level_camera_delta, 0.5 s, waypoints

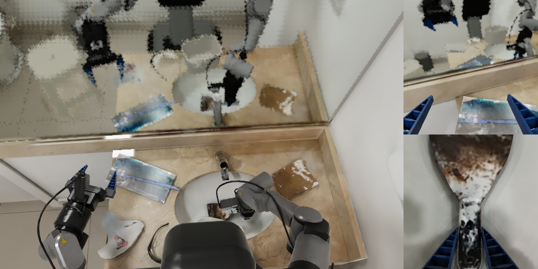R 161 1375 360, -9 100 -2, -20 0 98, 31. L -360 1043 404, 20 26 95, 98 1 -21, 101. Camera 1259, -1 89 46, 100 1 0

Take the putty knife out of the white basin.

R499475501501500500469
